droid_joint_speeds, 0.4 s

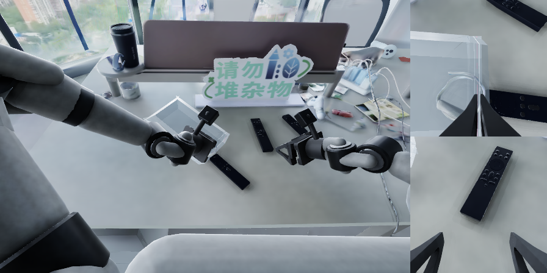R joints 4 79 -11 -134 60 26 2, 494 -207 76, 65 41 -64, 52 -85 -1, 69. L joints 50 158 58 -133 119 -11 17, 492 38 79, 59 -49 -64, -65 -76 -1, 3. Torso joints 559. Base. Camera 62 59 546, 70 -1 -71, 1 -100 2

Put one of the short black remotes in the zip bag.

[0.05, -0.09, -0.17, -0.28, -0.15, 0.12, 0.21, 0.22, 0.00, 0.00, 0.00, 0.00, 0.00, 0.00, 0.00, 1.00, 0.000, 0.000, 0.000, 0.000]
